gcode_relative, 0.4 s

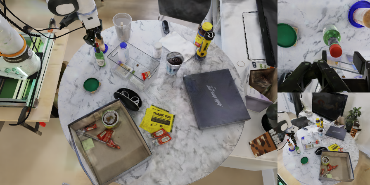R 371 88 196, 2 0 -100, 37 93 1, 51. Camera 602 -595 974, -1 45 -89, 100 2 0

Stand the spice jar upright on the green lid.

G91 G1 X42.8 Y-16.0 Z-1.8 A-2.3 B-1.6 C5.1 S55.5
